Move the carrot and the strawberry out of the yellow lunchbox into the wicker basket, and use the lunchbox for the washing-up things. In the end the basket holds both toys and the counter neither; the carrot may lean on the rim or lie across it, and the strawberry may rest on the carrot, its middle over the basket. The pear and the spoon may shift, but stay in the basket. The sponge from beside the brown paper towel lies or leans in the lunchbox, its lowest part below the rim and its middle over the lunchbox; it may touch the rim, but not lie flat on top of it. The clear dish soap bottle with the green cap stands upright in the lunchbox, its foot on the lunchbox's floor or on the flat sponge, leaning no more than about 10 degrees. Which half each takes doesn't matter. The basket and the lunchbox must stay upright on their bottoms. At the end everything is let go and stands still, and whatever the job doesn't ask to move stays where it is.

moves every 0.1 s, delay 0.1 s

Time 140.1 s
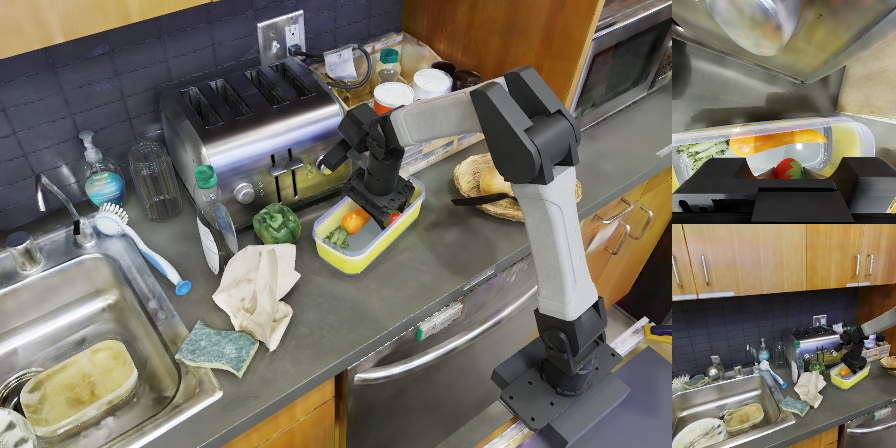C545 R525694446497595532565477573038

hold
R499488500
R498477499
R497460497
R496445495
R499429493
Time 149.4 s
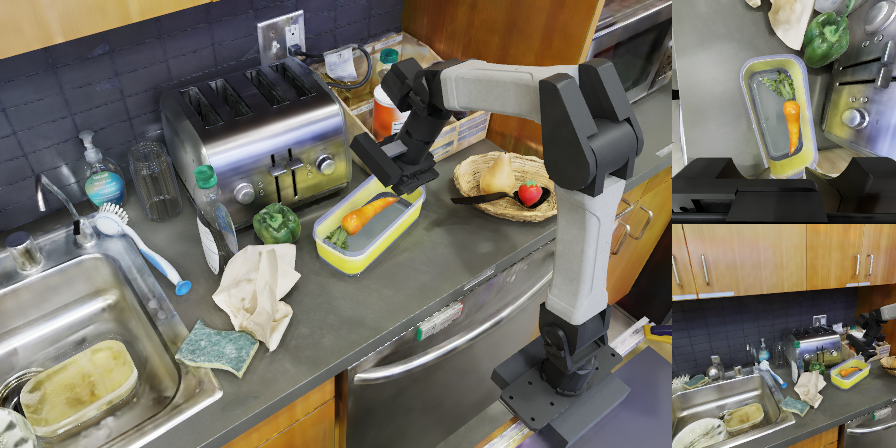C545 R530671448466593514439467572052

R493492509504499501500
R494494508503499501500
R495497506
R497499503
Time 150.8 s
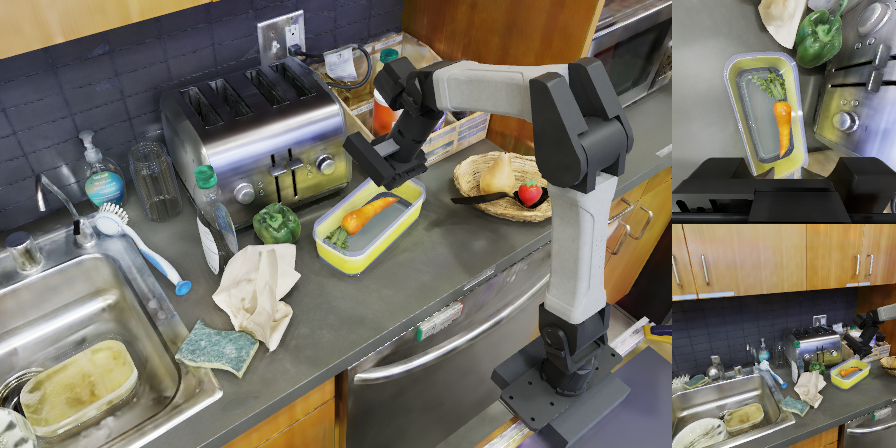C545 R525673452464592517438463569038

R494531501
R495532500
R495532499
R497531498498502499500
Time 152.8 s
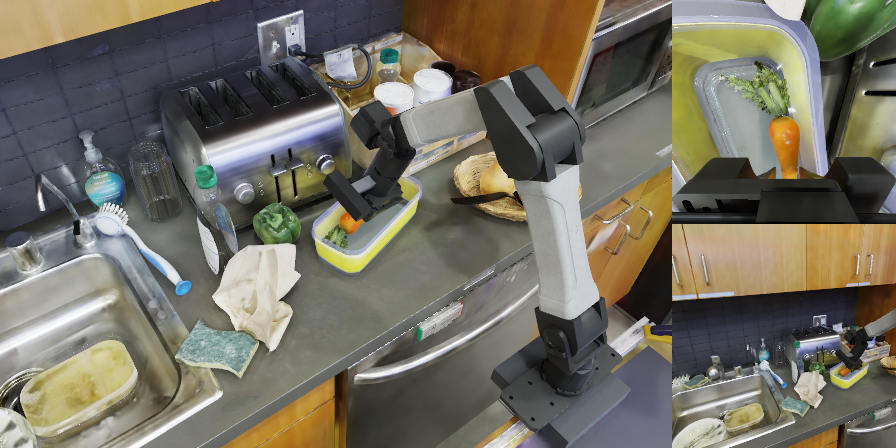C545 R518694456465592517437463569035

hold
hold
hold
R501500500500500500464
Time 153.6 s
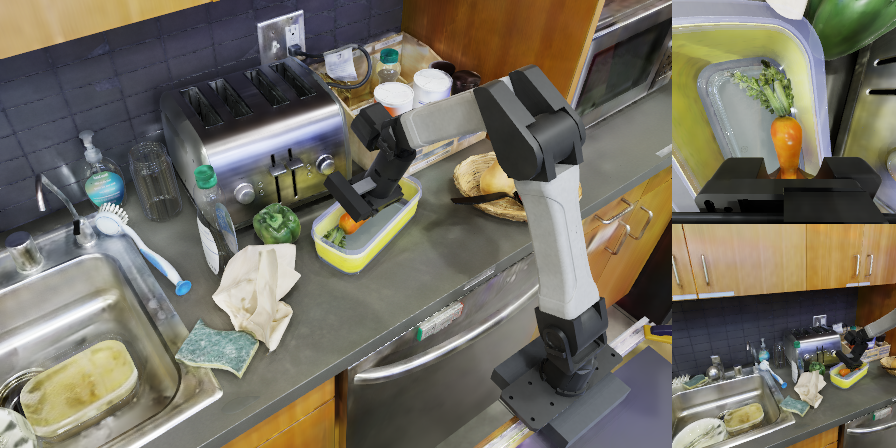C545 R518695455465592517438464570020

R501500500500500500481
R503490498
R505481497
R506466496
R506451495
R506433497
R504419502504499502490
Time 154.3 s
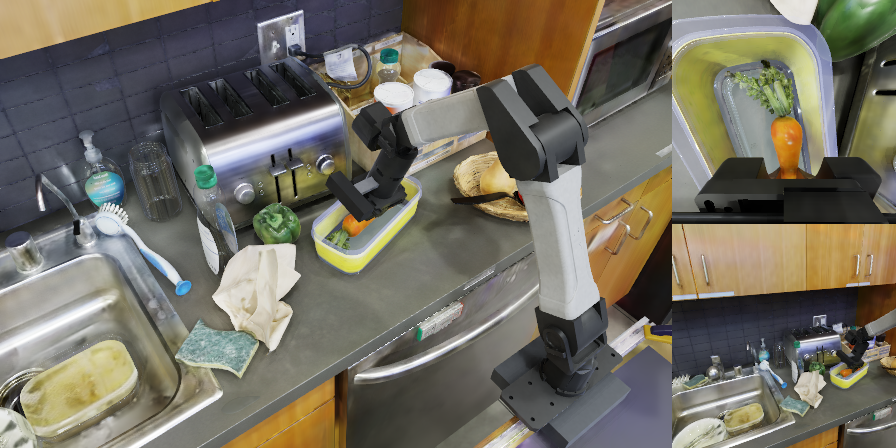C545 R520692453468594514437468571020

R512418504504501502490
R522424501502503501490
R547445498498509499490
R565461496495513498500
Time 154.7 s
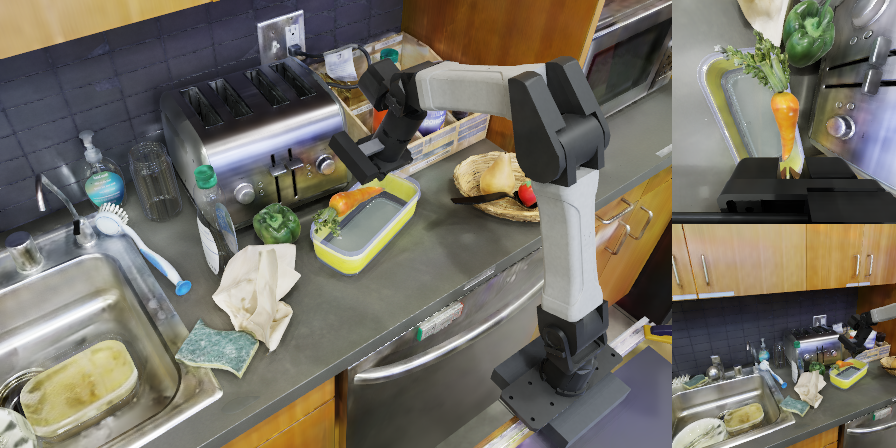C545 R521675456466592518439464571004

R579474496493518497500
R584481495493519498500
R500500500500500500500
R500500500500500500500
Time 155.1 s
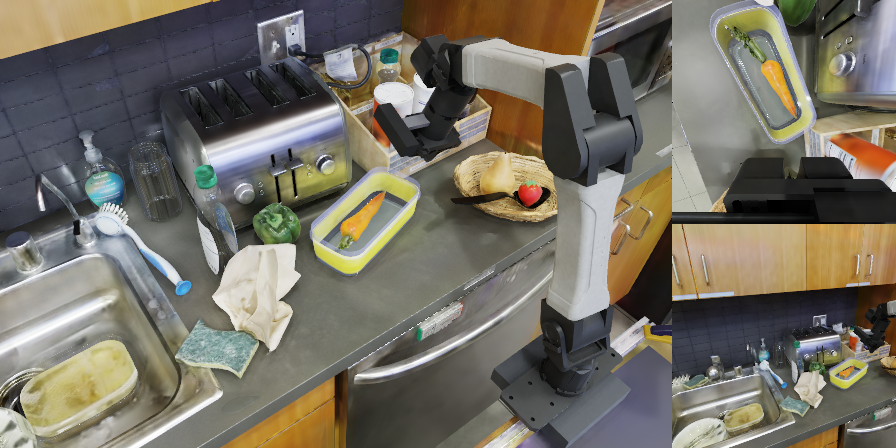C545 R545667459472594520455469584000

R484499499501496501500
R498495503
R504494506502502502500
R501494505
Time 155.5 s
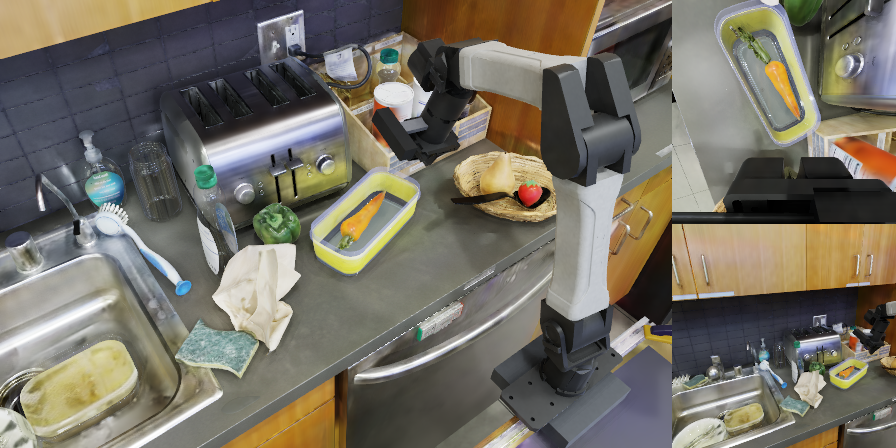C545 R543669458473594518452470583000

R499494504
R498494504
R490495499502497501540
R483497494502493500540
R471499487503488499540
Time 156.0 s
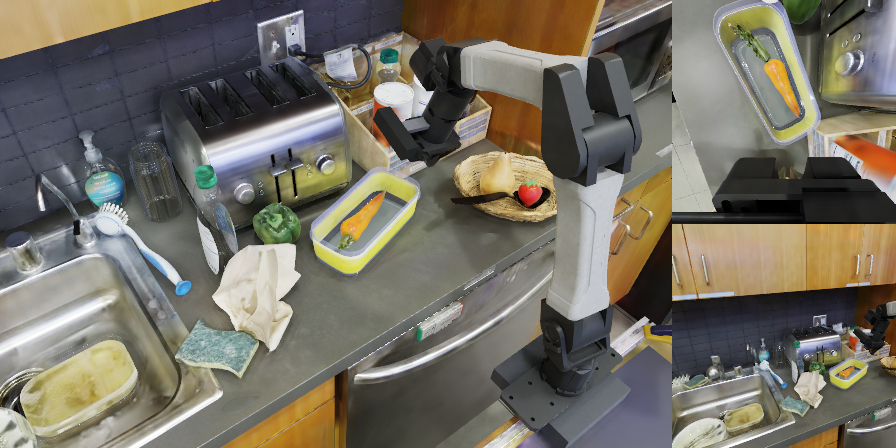C545 R543669458473594519452470583018

R462501481503484497522
R457503477504480496500
R459504476504480495500
R463504478504481495500
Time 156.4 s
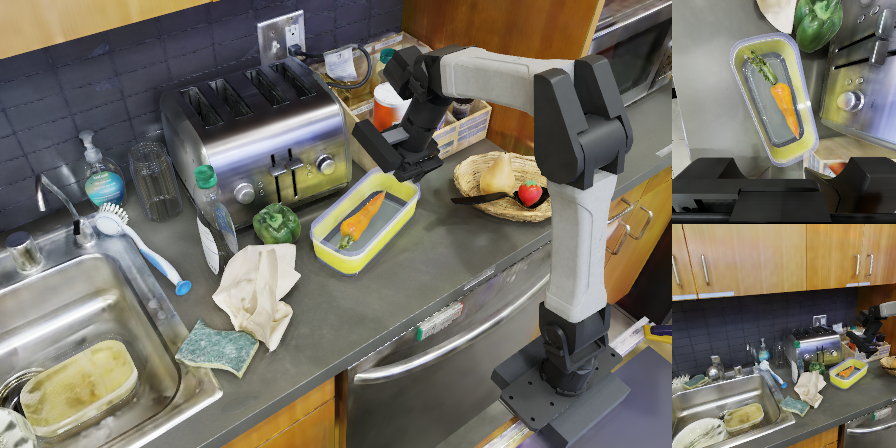C545 R533669453471594516443470576051

R465504480504481494500
R471505484504484495500
R477506487504486495500
R487505494503491496500
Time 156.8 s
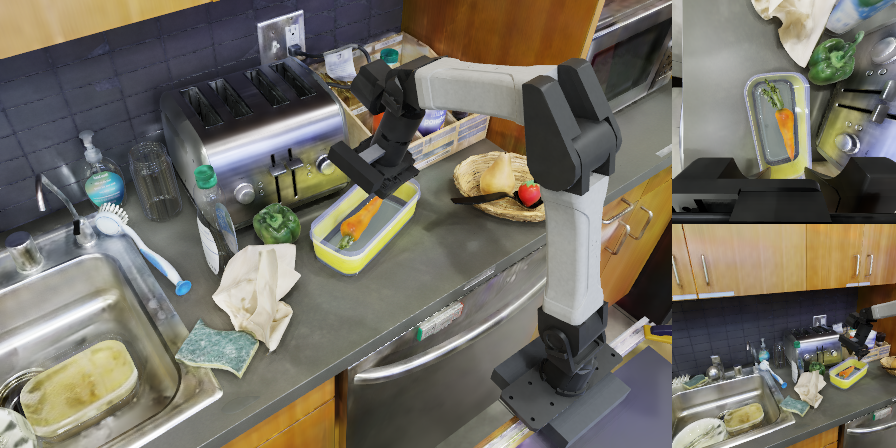C545 R521670446472595512429470563051

R494504499502494496500
R499504502502496497500
R499503502502497498500
R499501502502497498500
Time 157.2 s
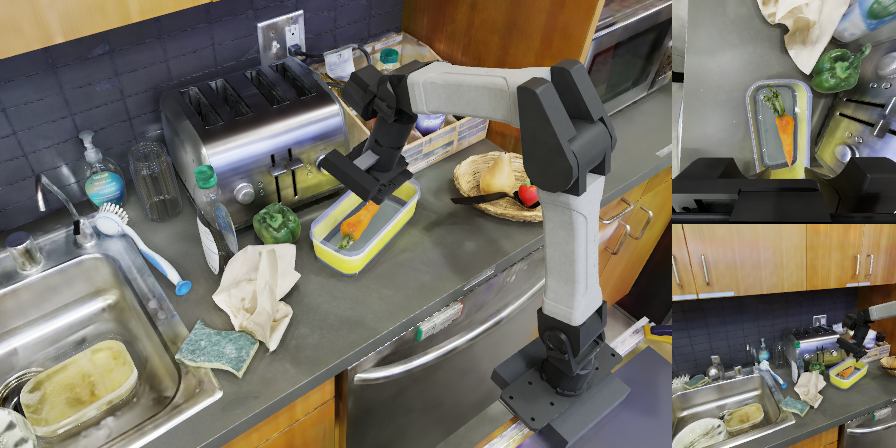C545 R518671444473595512425471559051

R499501501502497498500
R498501501501498499500
R498501500
R498501500
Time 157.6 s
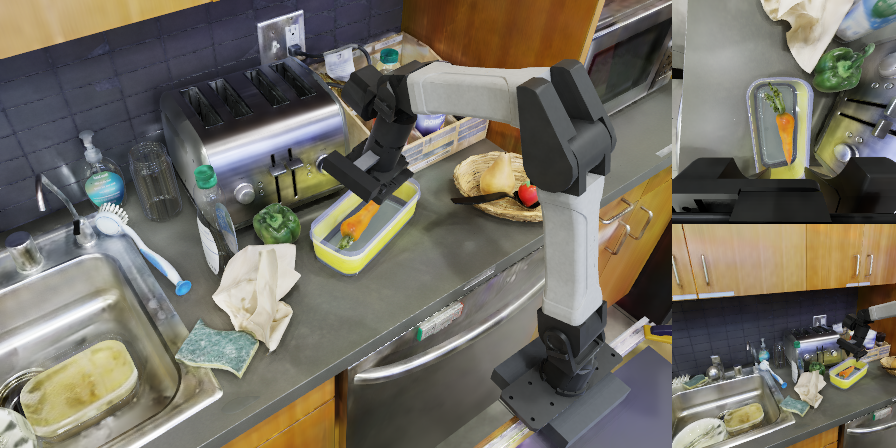C545 R518671444474596512423471557051

hold
hold
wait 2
R496508499500499499500
R493517498
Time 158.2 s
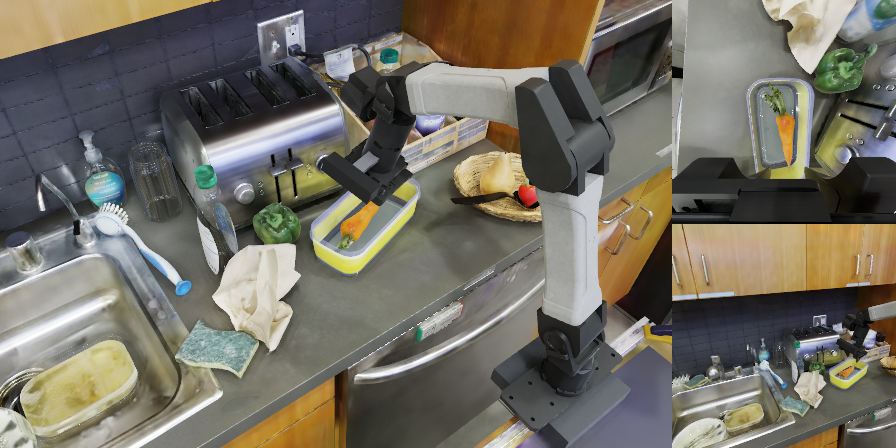C545 R518671444474596512423472557051

R491525498499498498500
R492531497
R495533499
R497532500
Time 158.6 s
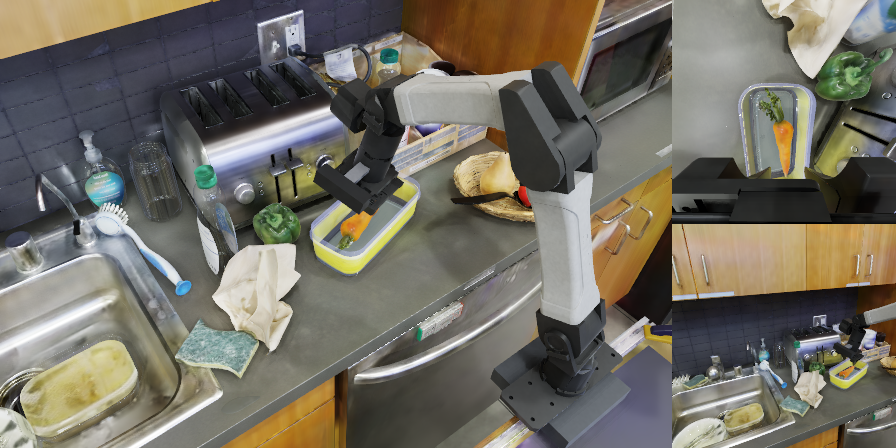C545 R514676444474596512421472555051

R496529501
R496527502
R497524501
R498522500
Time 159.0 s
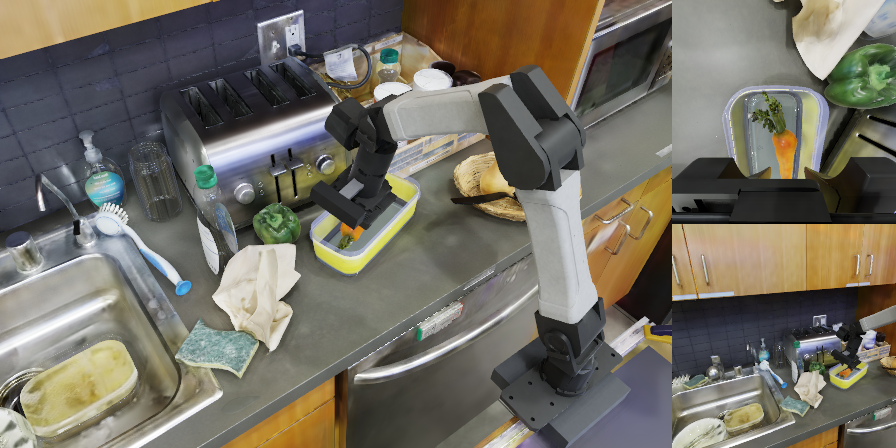C545 R512686445475596511420473554051

R499520500
R499519500
R500519499
R501520498
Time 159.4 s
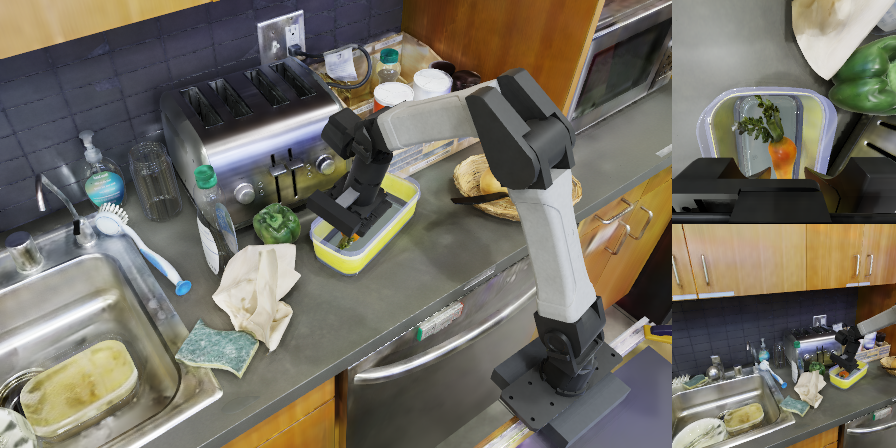C545 R511691446475596512420472554051

R502516497
R503513496
R504508496
R504505496
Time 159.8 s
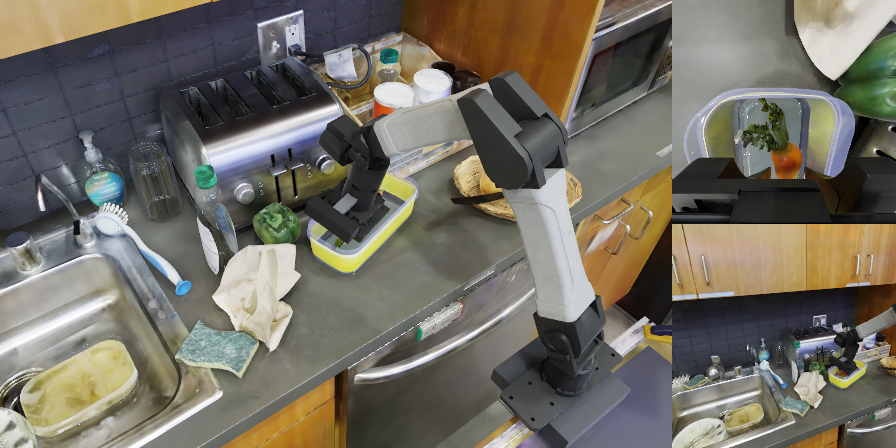C545 R510694446475596512420472553051

R504505496
R504504496
R503503497
R502502497
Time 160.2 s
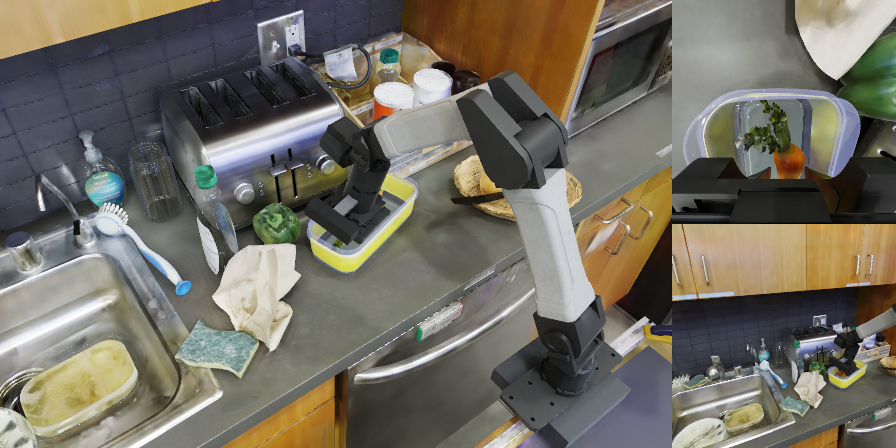C545 R510695446475596512421473555051

R502502498
R502501498
R502501498
R502501498
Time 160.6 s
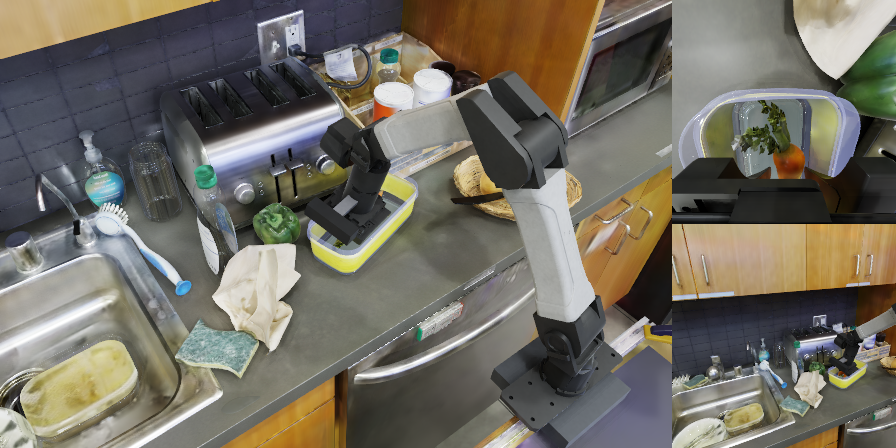C545 R511695446475596512421473555051

R502501498
hold
hold
hold
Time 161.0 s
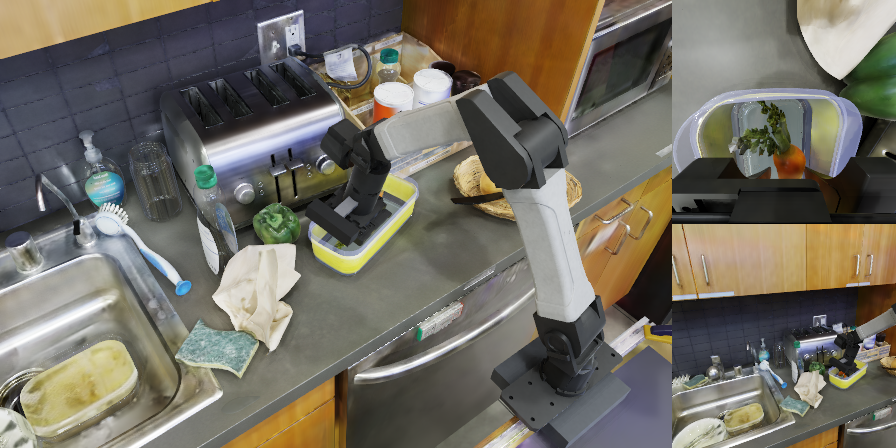C545 R511696445475596511421473556051

hold
R500499500500499500460
R500499500500499500460
R500499500500500500462
R500499500500500500471
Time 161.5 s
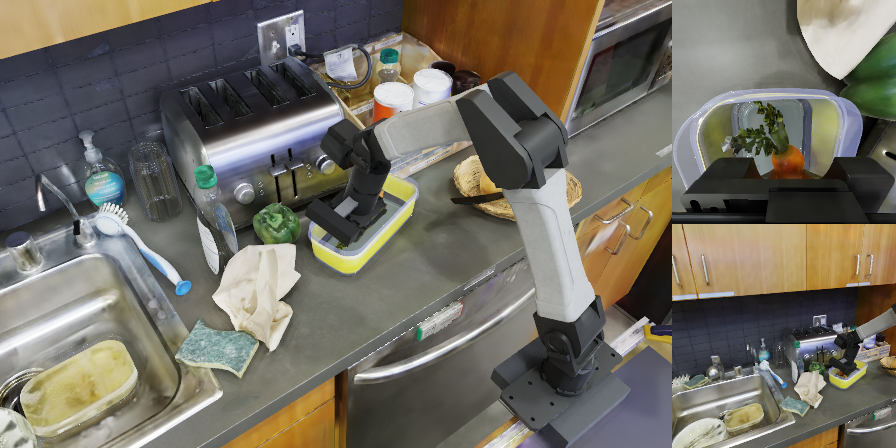C545 R511696445475596511421473556030

R500499500500500500471
R500499500500500500472
R502489499
R504479498
R505465498
R504450499
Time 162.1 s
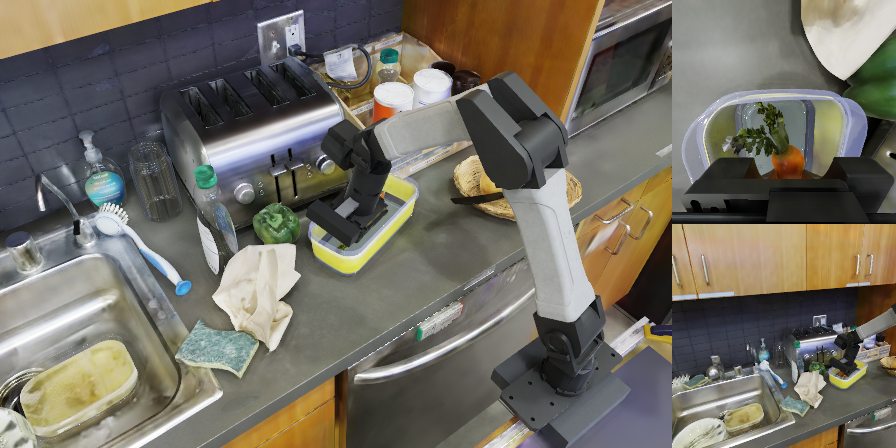C545 R512696444477597509421476556029

R501434503502499503490
R498422506504500505490
R504421507504501505490
R512426503503502503490
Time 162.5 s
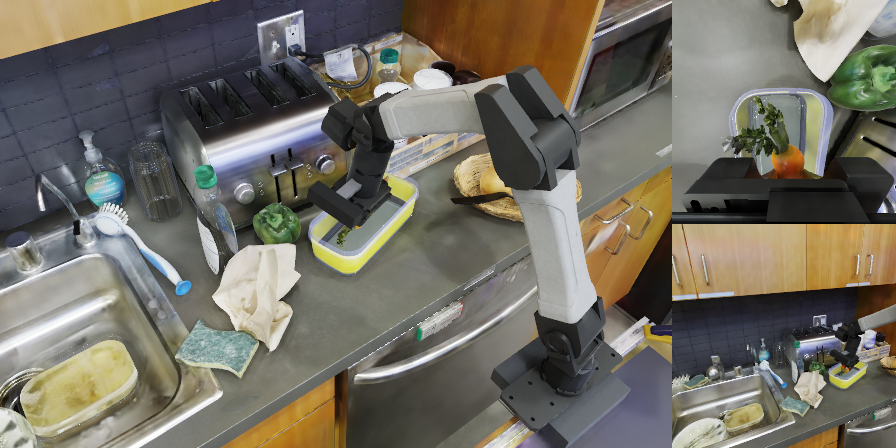C545 R512683444477597509421476556029

R533441503501508502490
R551453506500514502490
R570468510500521503490
R579479511500525503490
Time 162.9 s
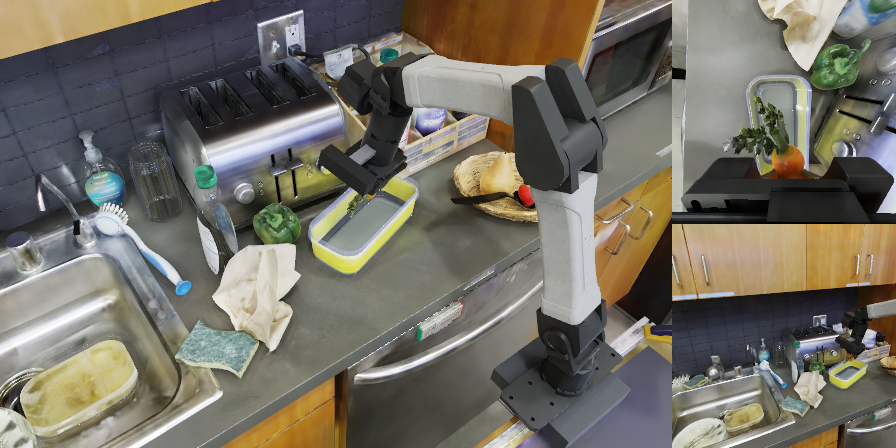C545 R518669445476596512424474559029

R583489509499526503490
R579491511499526504490
R576490512500526505490
R573488512502526506490
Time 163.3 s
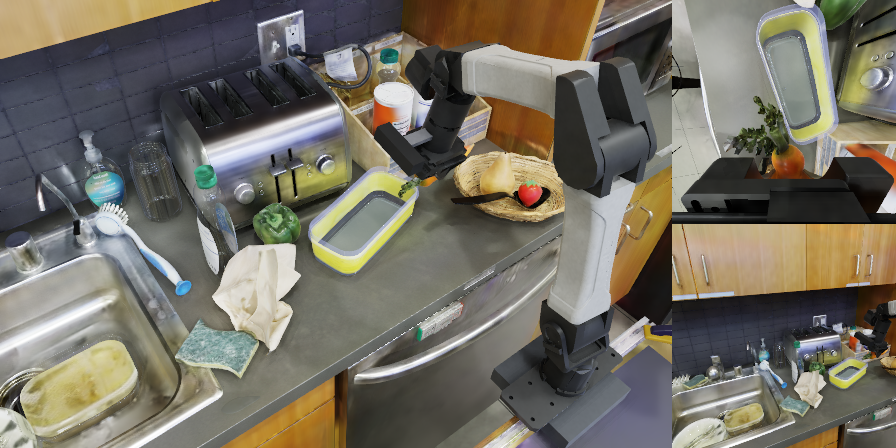C545 R548667450481597516445476580029

R572487512502526507490
R571487512503525507490
R566488512503523507490
R560488511503521506490
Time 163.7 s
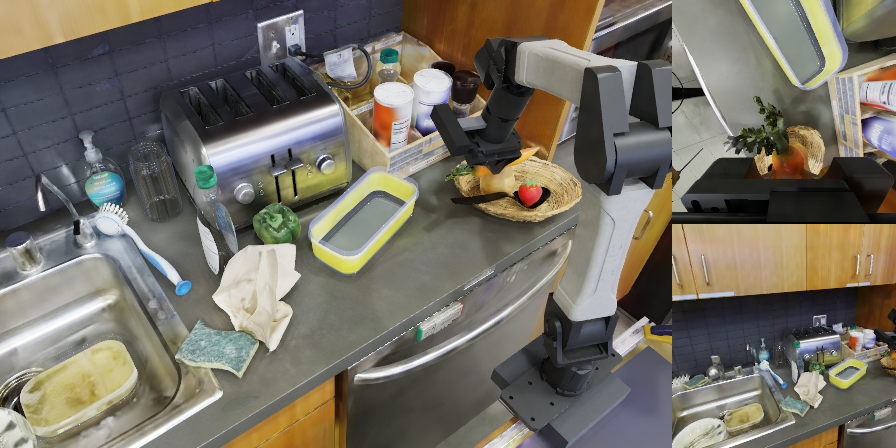C545 R574667454485597520472476593029

R543487510503517506490
R531487511504513505490
R515488510504507504490
R504491508503504504490
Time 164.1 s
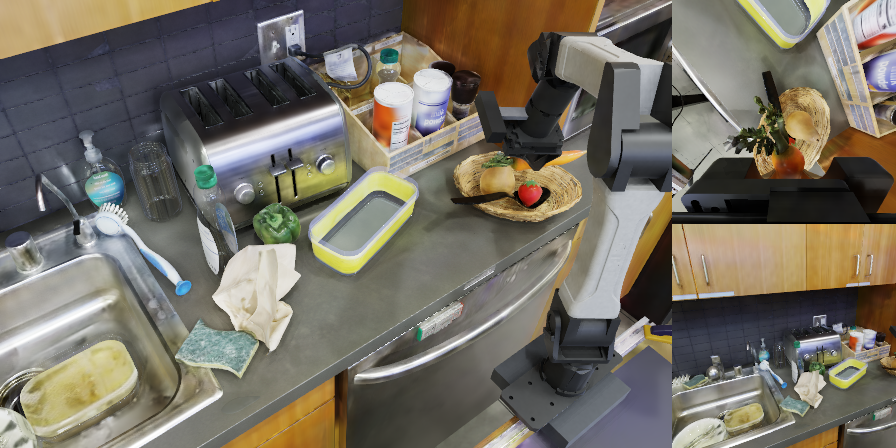C545 R590665455487596524489474596029

R498493507502502504490
R498493507502502504490
R498493507502501503490
R498493507502501503490
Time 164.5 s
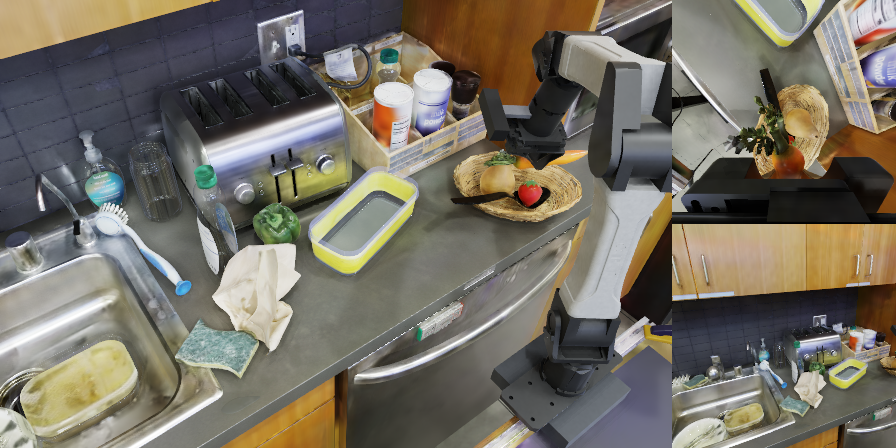C545 R591665456486596525491474596029

R498494506502501502490
R499497503
hold
hold
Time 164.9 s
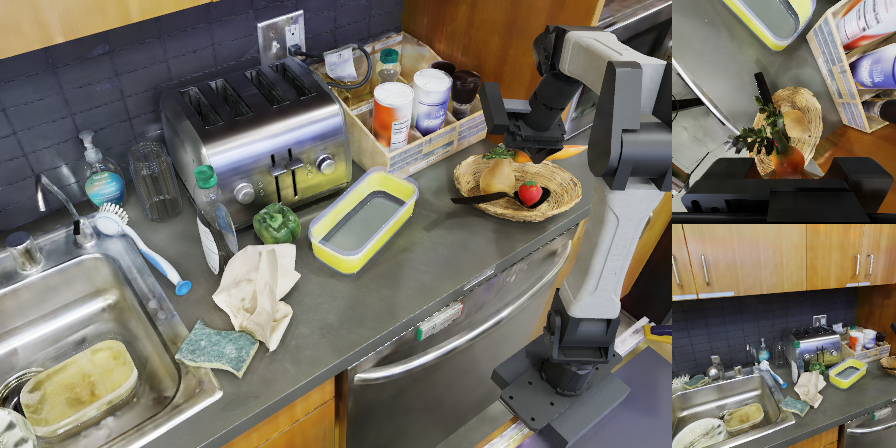C545 R590663457484595527492472596029

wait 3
R500508499
R500518499
R501531498
R501542498
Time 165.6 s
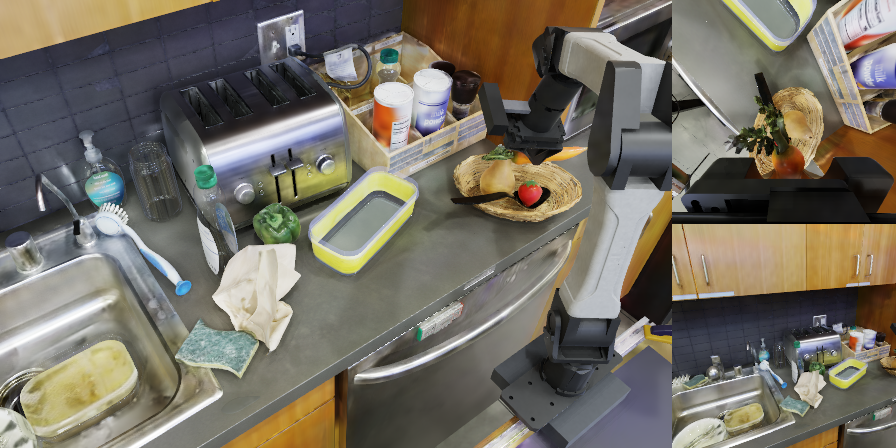C545 R590665457484595526492473596029

R501543500501501500490
R501538506503501500490
R501530510505501500490
R501524510506500500490
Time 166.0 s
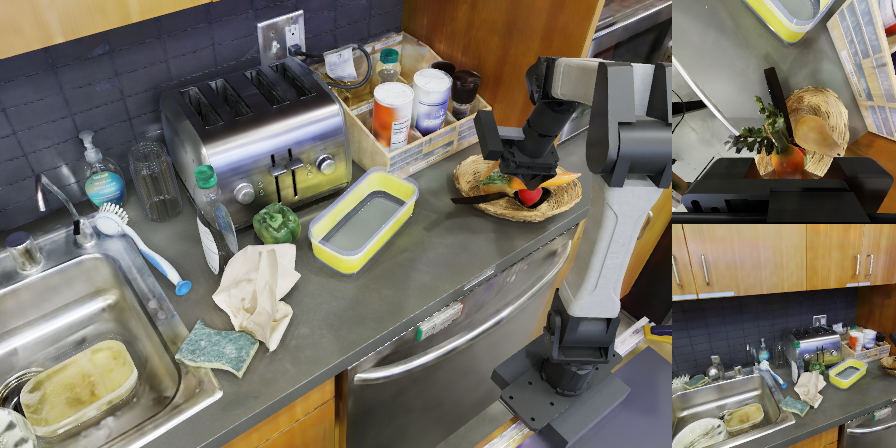C545 R590677454484596522493477597029

R501521509506500500490
R501520507505500500490
R501516506504500500490
R501511505504500500490
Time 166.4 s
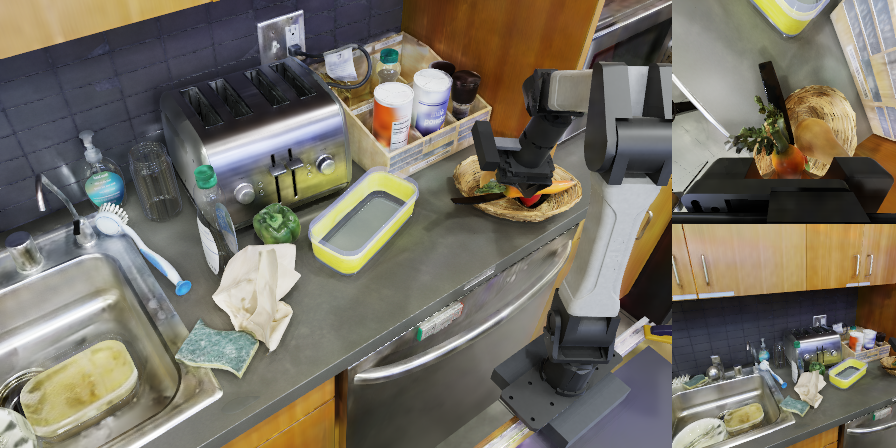C545 R590682455484596524493475597029

R501507505503500500490
R501506503
R501506502
R501506502
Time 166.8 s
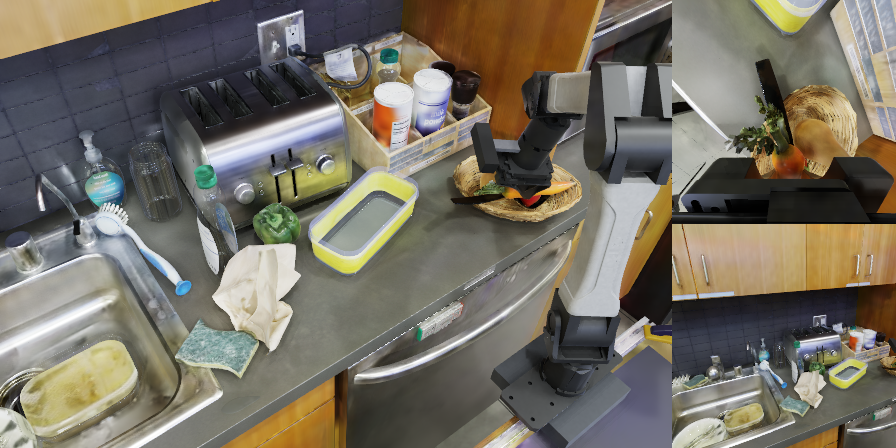C545 R590683456484596525493474596029

R501506501
R501504500
R501502501
hold
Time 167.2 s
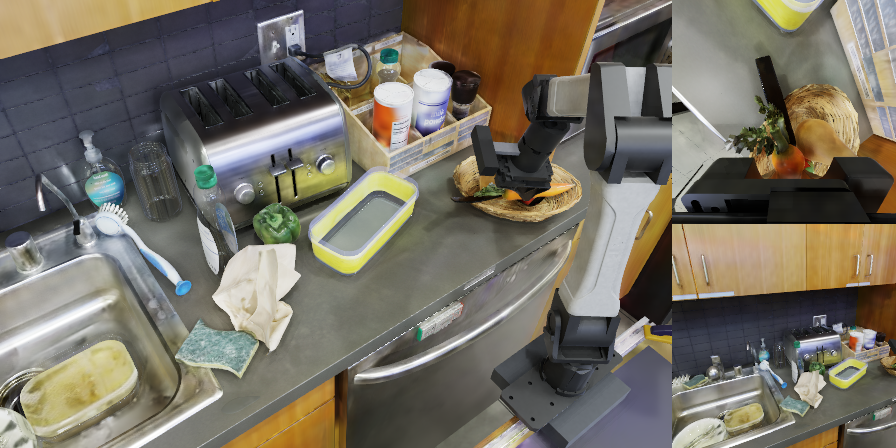C545 R590684456484595526493473596029

hold
hold
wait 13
R500501499500500500520
R500501499500500500520
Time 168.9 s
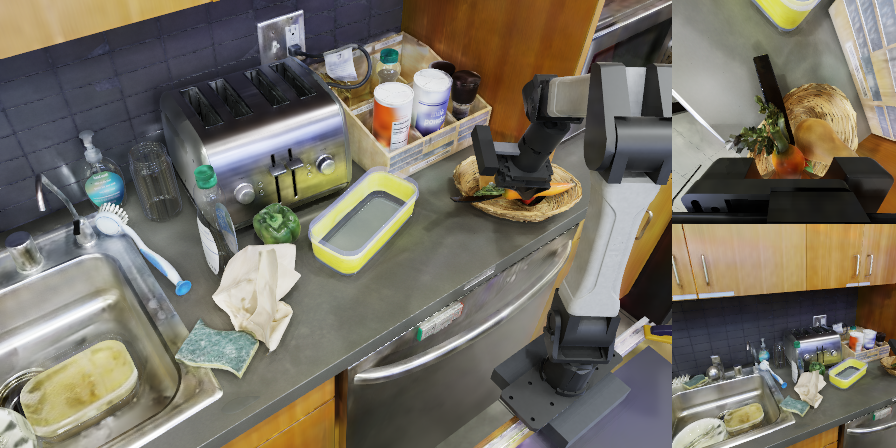C545 R590684456484595527493472596029

R500501499500500500519
hold
R500496503
R500495503
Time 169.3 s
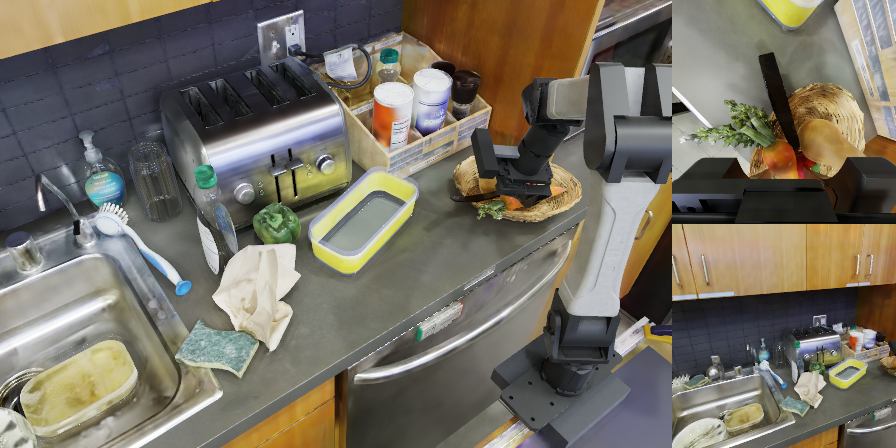C545 R590686455484595525494473596047

R500495503
R500495503
R501485500
R503474497
R502457491501501501500
R500440486500502502500
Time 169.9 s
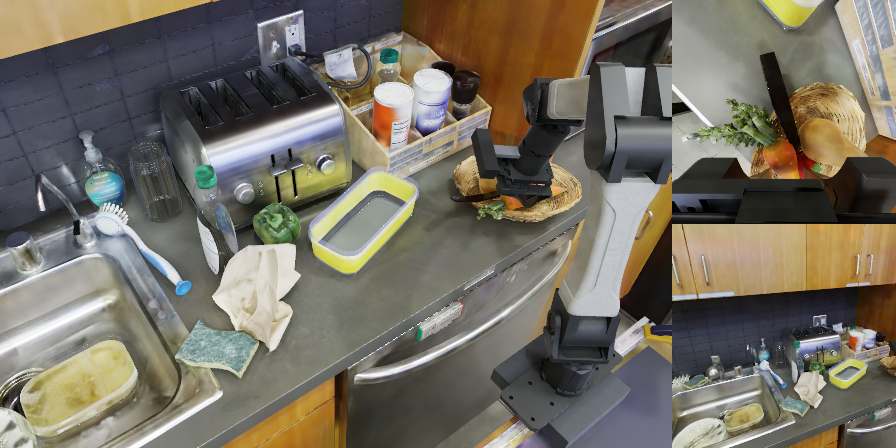C545 R590685454484596524494474596047

R483427475500504505500
R467425461497505508500
R444446444493507510500
R425468434490507511500
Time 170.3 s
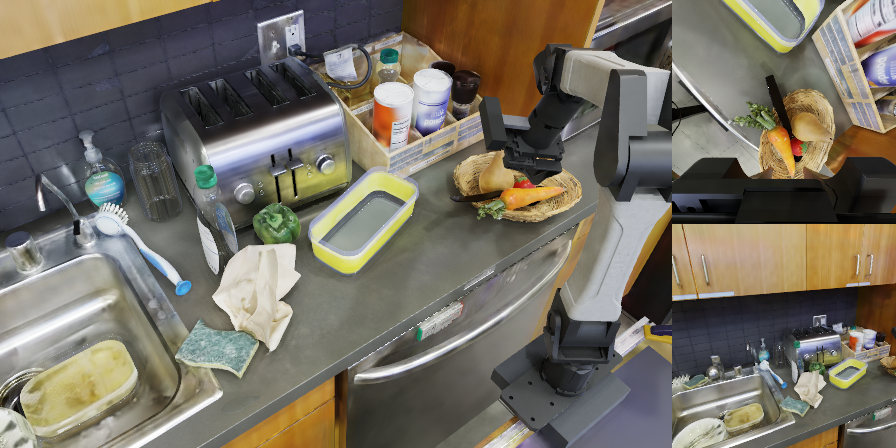C545 R587666450482594528498471596047

R416486429488509510500
R419498427487511510500
R424501429488514509500
R428499434489516508500
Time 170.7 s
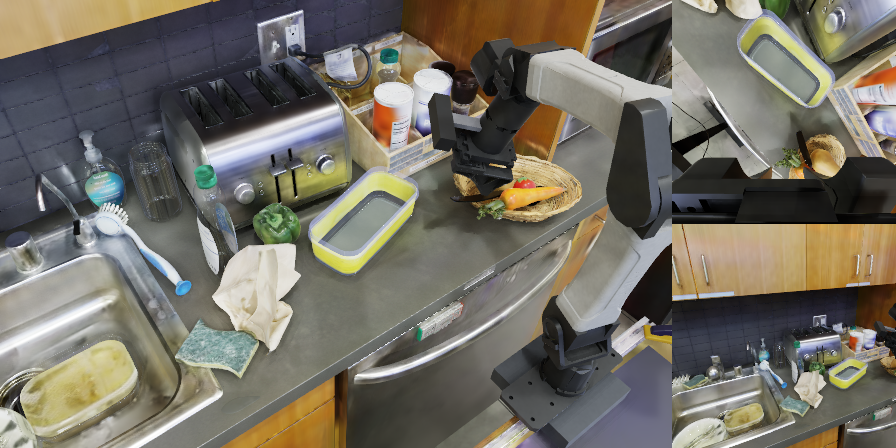C545 R558660432472594521499477597047

R428496439492517508500
R427494445494518508500
R426494449496519508500
R424493452497519509500
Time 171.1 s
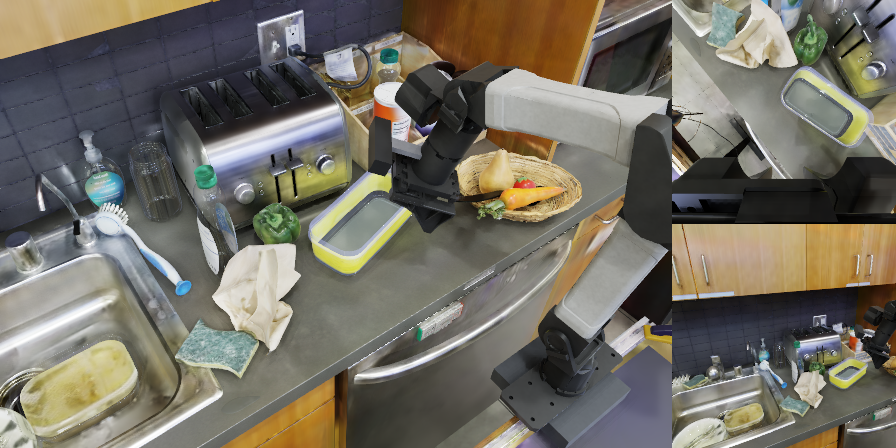C545 R536660414468594513504488599047

R420493456497519509500
R414491460497519510500
R411489461498519512500
R410488459498518513500
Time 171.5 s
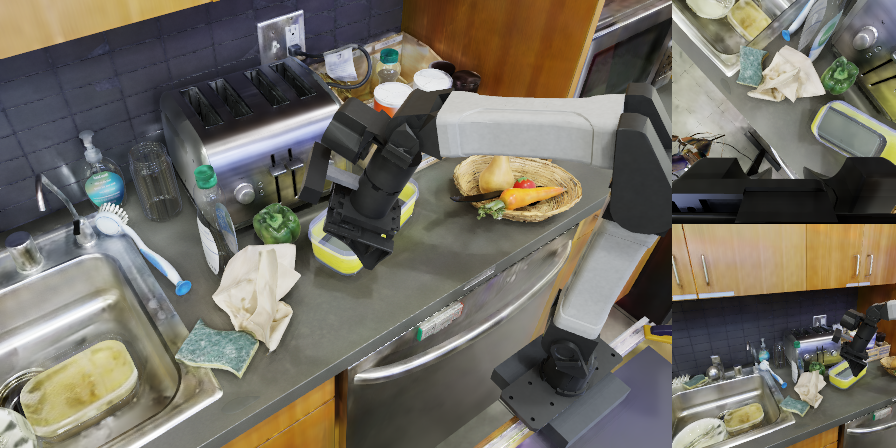C545 R509661394464593510513495599047

R411489458498517513500
R410491457497517512500
R413507462496517512500
R417522466495516513500
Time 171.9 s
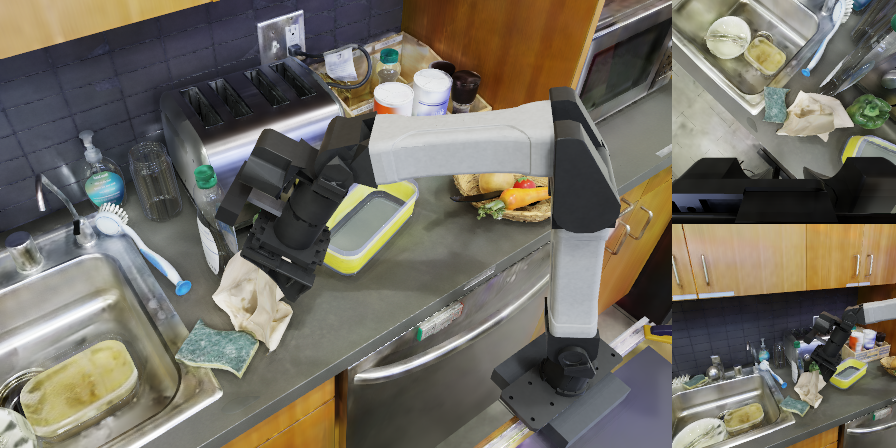C545 R485660380458590510521499598047

R435539479496515511500
R446546489496513511500
R459537498498511511500
R468530501499509510500
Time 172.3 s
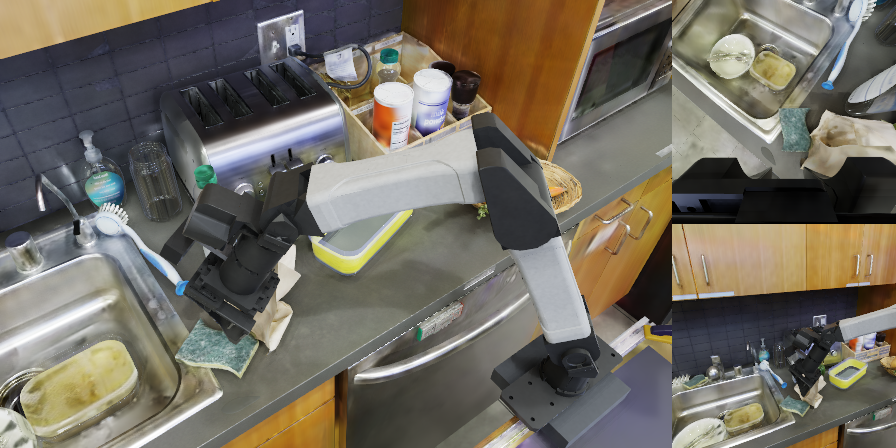C545 R464674371453588510532506594047

R479517501500506507500
R485508501500504506500
R490504500501503504500
R494503500501503502500
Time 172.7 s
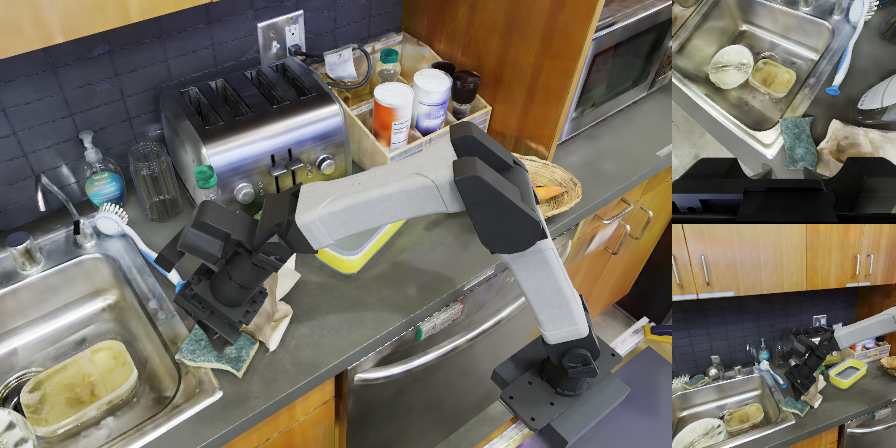C545 R459679371448585511535509593047

R496504500501503501500
R497504500501503501500
R498504500
R499505499
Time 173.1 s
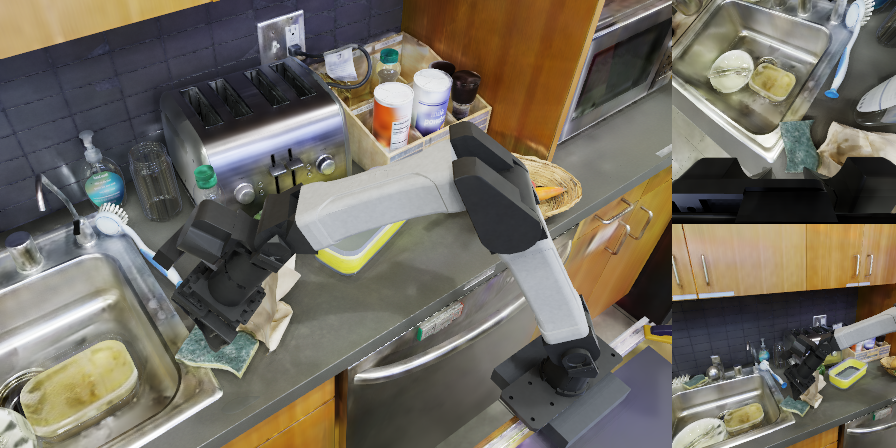C545 R458679372447584513537510592047

R501505498
R500503498
R501502499
hold
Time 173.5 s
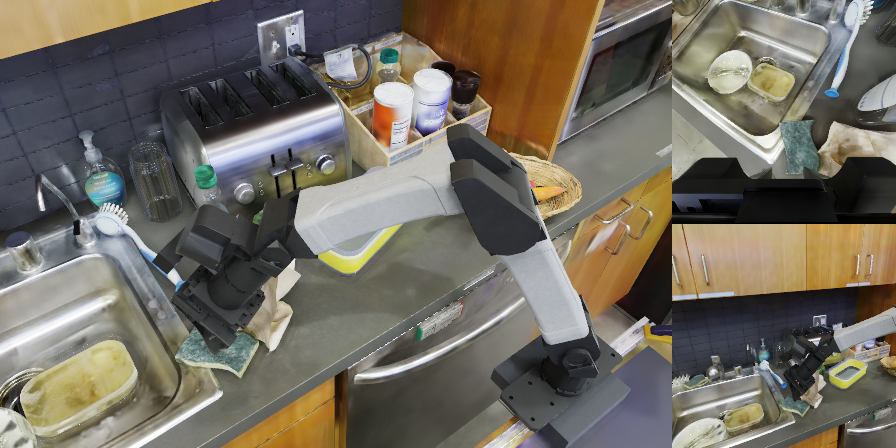C545 R458680371447584514538509592047

hold
hold
R494503506500500499489
R487507510500500499489
R477510518500500499495
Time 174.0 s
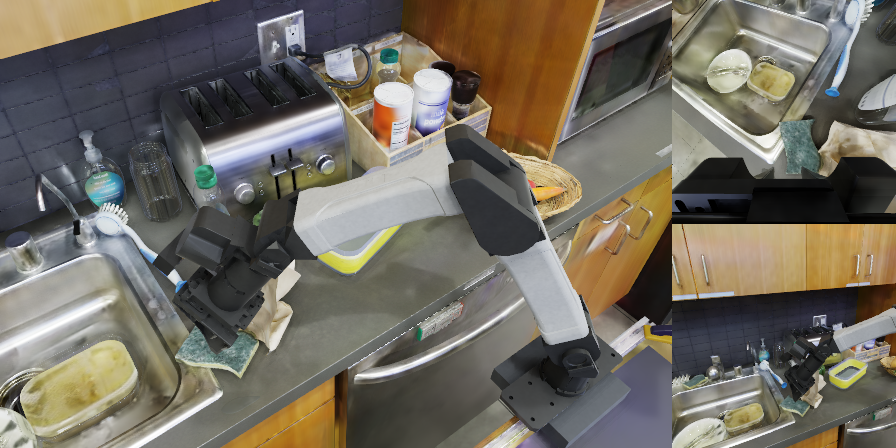C545 R457681371448584514538509592036

R469507522500500500505
R466503528
R468502529
R474505525500499499500
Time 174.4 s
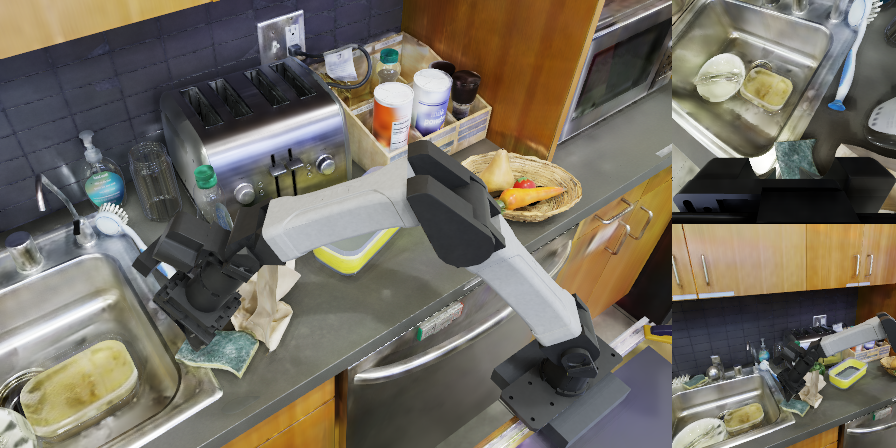C545 R448687376447584515540509591035

R478508520499499498500
R487511512499498498500
R492511508499497498500
R498512505498497498500
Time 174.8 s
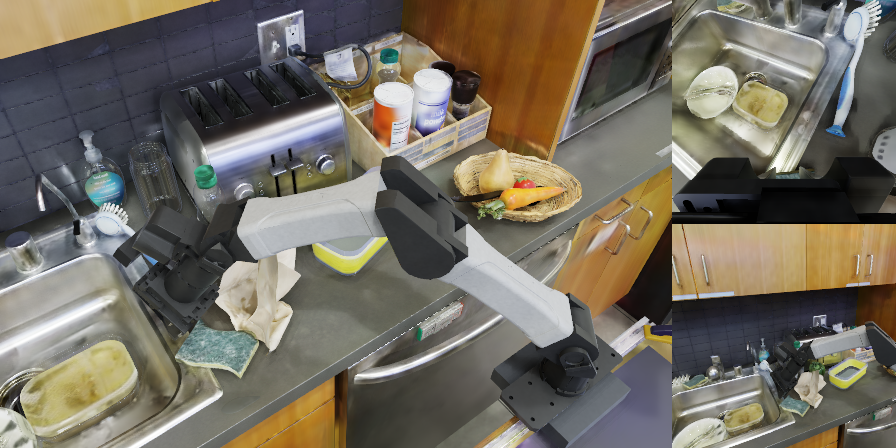C545 R438692384446582518542508590035

R497511505499497500500
R497510506499497500500
R496511506499497501500
R499511505499498500500
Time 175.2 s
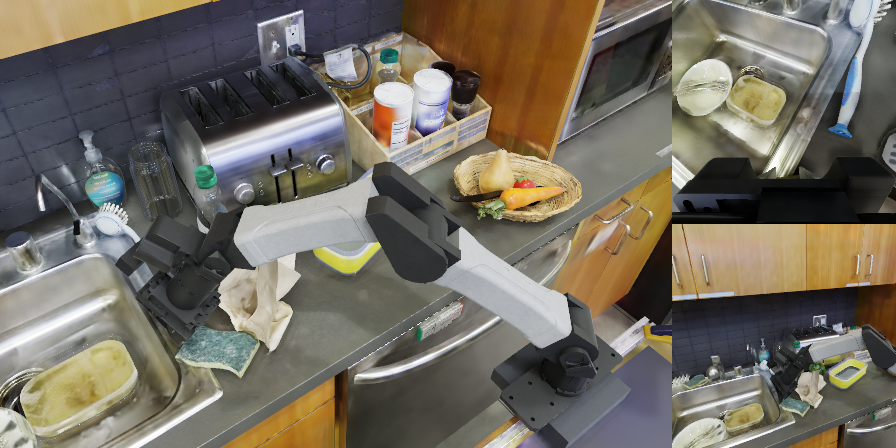C545 R438696384448583517542508590035

R502509503
R509508502498502498500
R515509501497505496500
R521509499496508495500
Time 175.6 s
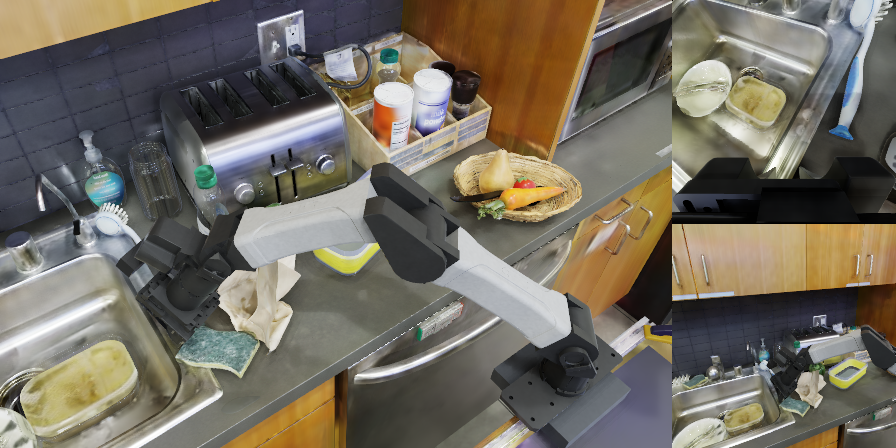C545 R438697384447583517542508590035

R528510496495510492500
R535510494494511490500
R542510493494511486500
R549511491493511483500
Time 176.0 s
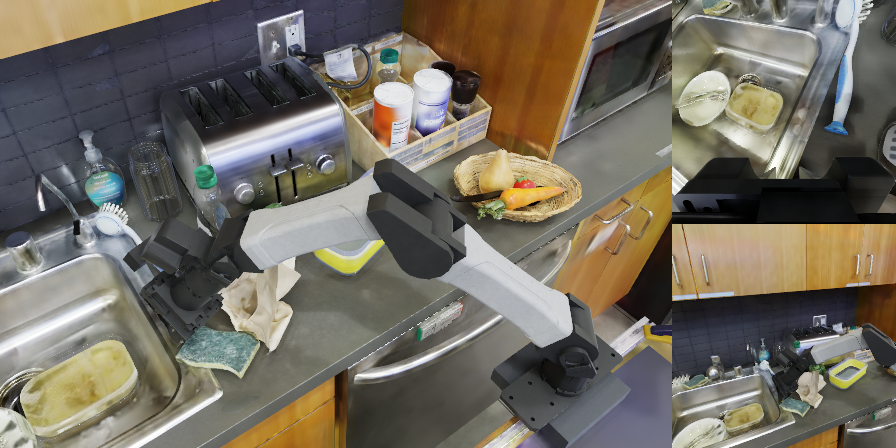C545 R438697385445581520549512587035

R552512488493509482500
R555512483493506480500
R557512478492503479500
R555511475493501479500
